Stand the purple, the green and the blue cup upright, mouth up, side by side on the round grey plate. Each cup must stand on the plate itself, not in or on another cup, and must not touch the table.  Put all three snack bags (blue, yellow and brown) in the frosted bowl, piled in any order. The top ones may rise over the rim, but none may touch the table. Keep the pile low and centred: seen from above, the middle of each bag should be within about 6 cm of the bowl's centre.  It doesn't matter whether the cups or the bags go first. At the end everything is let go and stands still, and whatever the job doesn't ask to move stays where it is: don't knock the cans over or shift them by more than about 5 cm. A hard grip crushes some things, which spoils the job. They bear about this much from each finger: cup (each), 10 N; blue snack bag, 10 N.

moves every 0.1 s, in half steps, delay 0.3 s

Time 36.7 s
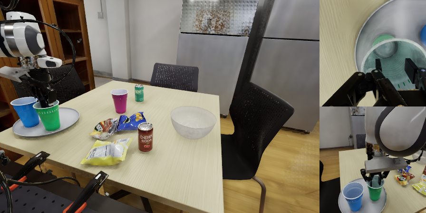C526 R384582402500600500410500544038e412432327

R500500500
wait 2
R500468500
R500436500
R518400509
R536370514
R559390523
R573422527
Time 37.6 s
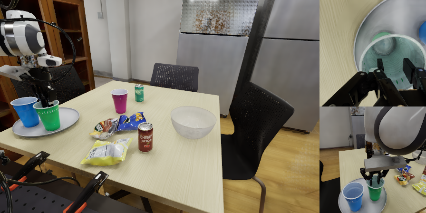C526 R384579403500600501410500545035e412431326

R578458530495498504500
R559484520494498505500
R558494524493498504500
R557496530493498504500
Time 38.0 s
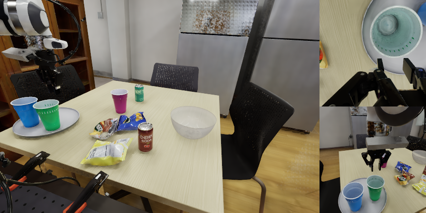C526 R392565410502600503411501545035e415426319

R563498541494498505500
R551498532494498505500
R555500537494498505500
R557498539494496505500
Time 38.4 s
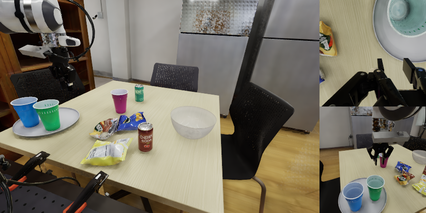C526 R403563415503600503411501546035e419427320

R565498545495496507500
R551498535495496507500
R555498537494498508500
R556498541492498506500
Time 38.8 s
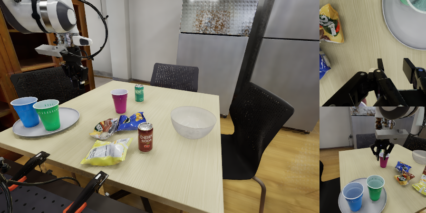C526 R413563421503600503411502545035e421429324

R563498546494498508500
R549498539495498507500
R551500541495496507500
R555500543495496507500
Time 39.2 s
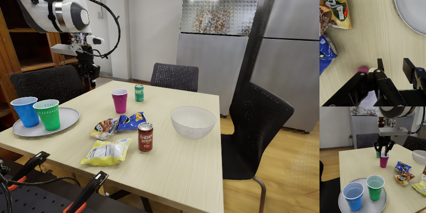C526 R423562427503600502411502546035e424432327

R560500549495496507500
R549500539497498508500
R552504542495498510500
R555508545495498510500
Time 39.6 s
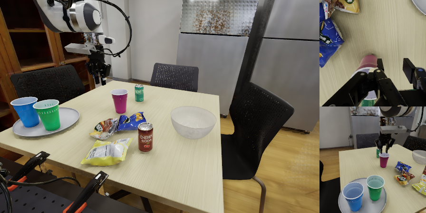C526 R433562434504600502411502545035e427435331

R557508549497496508500
R546508542497496508500
R527526529497496508500
R510538518497496508500
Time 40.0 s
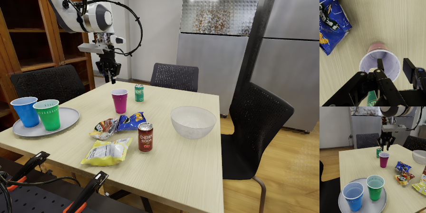C526 R444562440504600502411502546035e431439335

R499544511495496510500
R495540510497498508500
R495534510499498508500
R497526508499498508500
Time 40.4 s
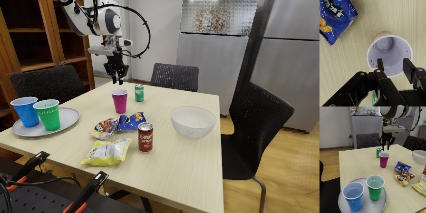C526 R450565444504600501411503545035e433444339

R497520508499498508500
R497518508501498507500
R498518507501498507500
R498520507501498507500
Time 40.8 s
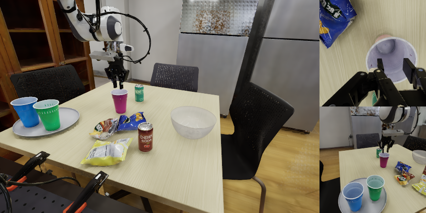C526 R450571445503600500411503545035e434447341

R497514505501498507500
R495508507501498507500
R494504505501496507500
R494500505502496509500
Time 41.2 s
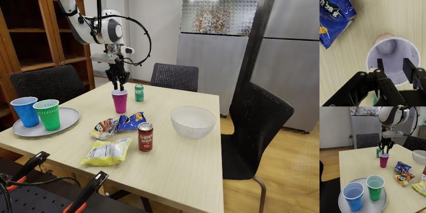C526 R451573445503600499411503546035e434449342

R493500504501498507500
R493500504501498507500
R494500502501498507500
hold
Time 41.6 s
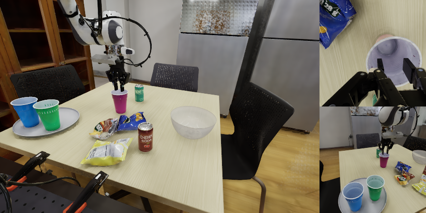C526 R451574445503600499411503545035e434450343

hold
hold
hold
R496500501
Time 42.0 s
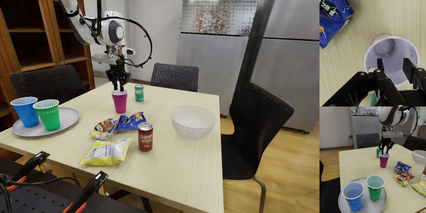C526 R450574446500600500410500544035e435450343

hold
hold
hold
hold
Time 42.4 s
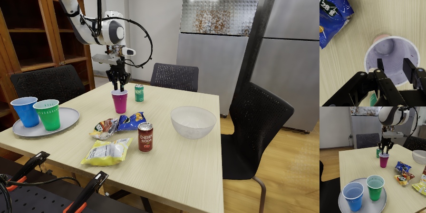C526 R450574446500600500410500544035e435450343

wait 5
R500506500
R500512500
R500514500
R501516502
R501518504
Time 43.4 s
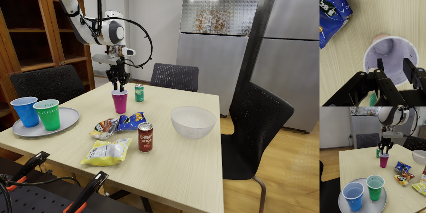C526 R450574446500600500410500544035e435450343

R502514506
R502516506
R502518506
R502516506
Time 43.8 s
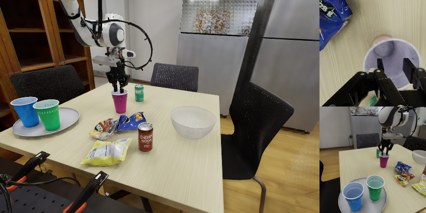C526 R450576446499600499410500544035e435452344

R502516506503500497517
R502518506503500497517
R504520507503500497514
R504520507503500497506
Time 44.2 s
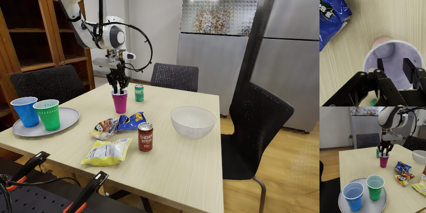C526 R450579445499600498410500544037e435453345

R504520507
R504518507
R505516509
R504518507
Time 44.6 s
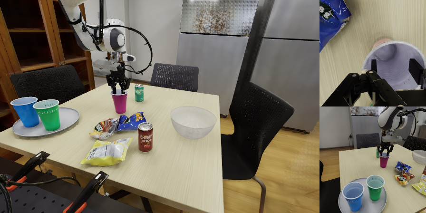C526 R450581445499600498410500544053e435454345

R504516505
R504514505
R504514505
R503512503
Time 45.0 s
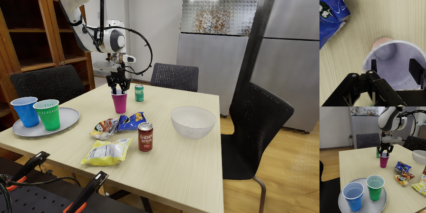C526 R450582446499600498410500544053e436455346

R503512503
R503512503
R503510500
R502510499
R503510497
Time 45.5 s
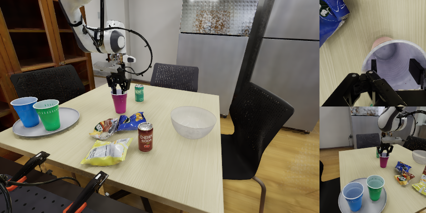C526 R450583446499600499410500544053e436456346

R503508497
R502492499
R502476499
R502448499
R499420498
R499424496
R497436490
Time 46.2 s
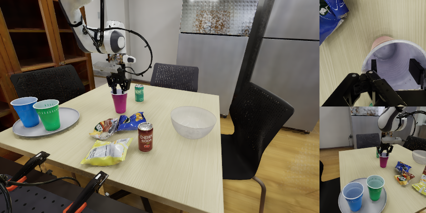C526 R450583447499600500410499544053e436455346

R495454485
R494470481
R496480483
R498488486
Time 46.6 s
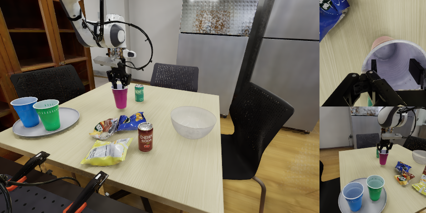C526 R451576449500600501410499544053e435453345

R501494489
R502498493
R503500495
hold
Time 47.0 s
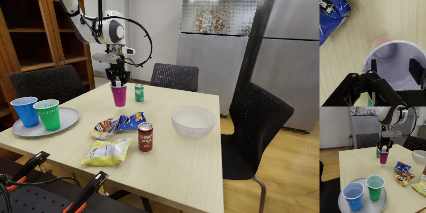C526 R450573447499600500410500544053e435451343

R504500502
R505500503
R504500505
R504500505
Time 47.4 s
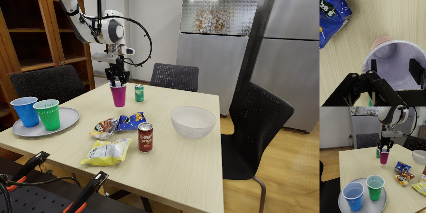C526 R449573446499600499410500544053e435450343

R501500504
R501500504
R500500506
R500500506
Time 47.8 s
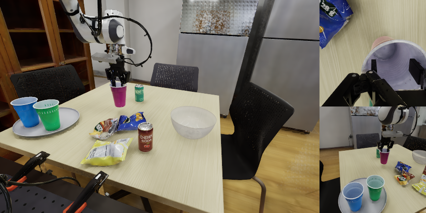C526 R450573446500600499410500544053e435450343

R501500504
R501500504
R501500504
R501500504
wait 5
R472498495
R444492487
R419486479
R403482470
R399478462
R430480465
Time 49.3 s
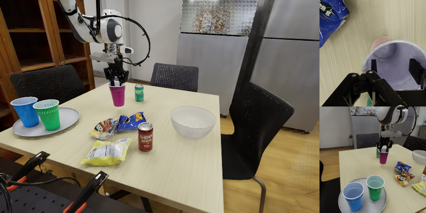C526 R446572447500600500410500544053e433450343

R434480462
R431480462
R418480459
R433484465
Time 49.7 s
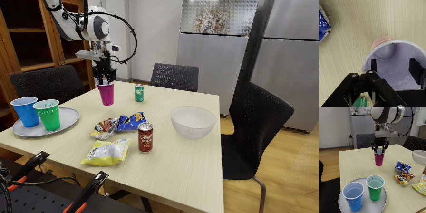C526 R433570445501600500410501544053e428446341

R429482463
R426482463
R417480461
R435484466
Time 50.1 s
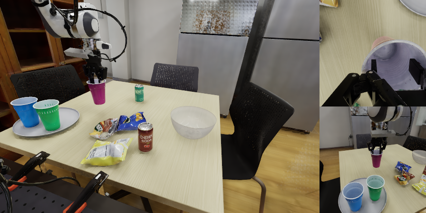C526 R422568442501600500410501544053e424443339

R430482465
R428482464
R418480462
R437484467
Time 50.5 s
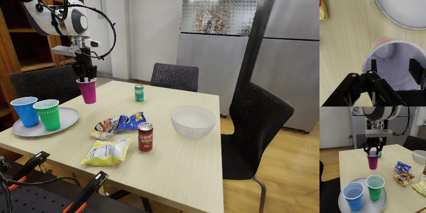C526 R411566439501600499410501544053e420441337

R432482466
R430482465
R419480464
R437484467
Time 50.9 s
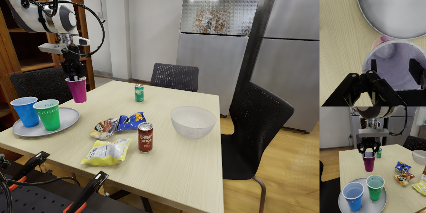C526 R400564437501600500410501544053e417439335

R433484465
R430486465
R419486461
R430518465
